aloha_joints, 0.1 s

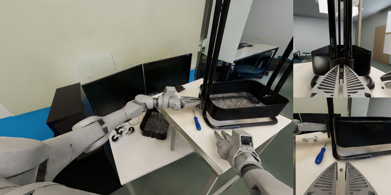R joints -94 4 -5 -150 -9 -41 4, 476 -196 32, 91 3 -42, 3 -100 1, 25. L joints 7 26 54 -55 -46 -13 -55, 638 -111 107, 22 -97 -7, -98 -22 0, 10. Base. Head 13 36. Camera 46 35 547, 79 22 -58, 20 -98 -9
[0.125, 0.446, 0.951, -0.966, -0.809, -0.224, -0.951, 0.09, -1.641, 0.068, -0.095, -2.623, -0.153, -0.722, 0.062, 0.21, 0.000, 0.000, 0.000, 0.223, 0.633]

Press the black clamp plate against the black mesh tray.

[0.121, 0.438, 0.951, -0.952, -0.809, -0.229, -0.955, 0.04, -1.641, 0.068, -0.095, -2.623, -0.153, -0.722, 0.062, 0.20, 0.000, 0.000, -0.001, 0.224, 0.634]
